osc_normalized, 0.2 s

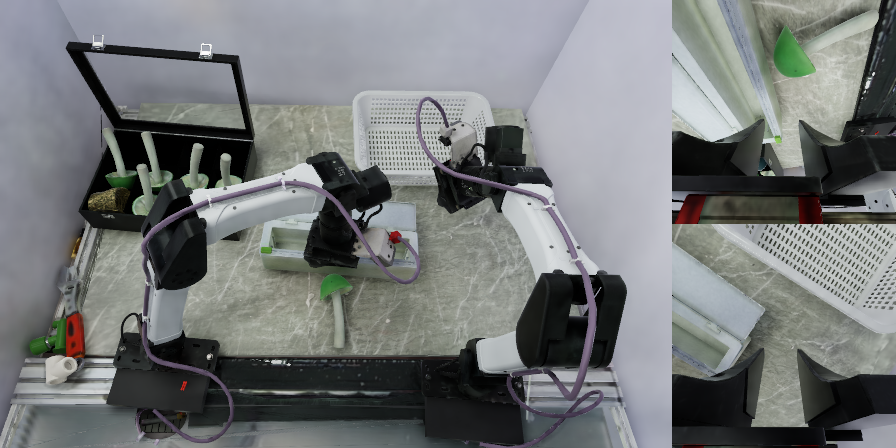R 347 -240 163, 55 36 -76, 58 -81 3, 41. L 196 16 138, -7 -6 -100, -99 15 6, 44. Camera -191 -28 939, 50 2 -87, 8 -100 2

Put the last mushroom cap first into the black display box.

[0.000, 0.000, 0.000, -0.003, 0.005, 0.002, 0.06, -0.059, -0.044, -0.006, 0.029, -0.048, -0.208, -0.01]
